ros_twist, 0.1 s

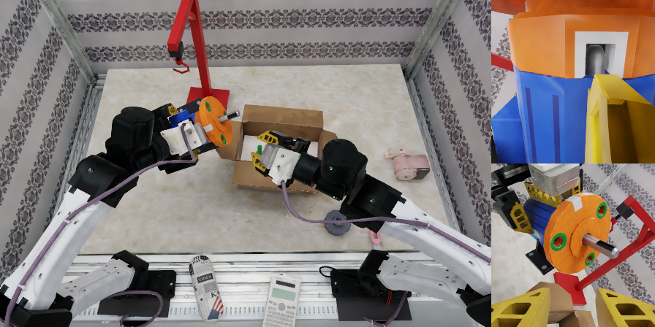R 211 -16 351, 55 83 -12, 68 -36 64, 30. L 276 157 310, 74 -39 -54, -67 -39 -64, 86. Camera -169 3 956, 49 2 -87, 0 -100 -2

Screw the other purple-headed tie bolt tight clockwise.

right_twist: {linear: {x: 0.000, y: 0.000, z: 0.000}, angular: {x: -0.02, y: 0.04, z: -0.03}}
right_gripper: {position: 0.030}
left_twist: {linear: {x: -0.002, y: 0.010, z: 0.004}, angular: {x: 1.48, y: -0.84, z: -0.99}}
left_gripper: {position: 0.046}
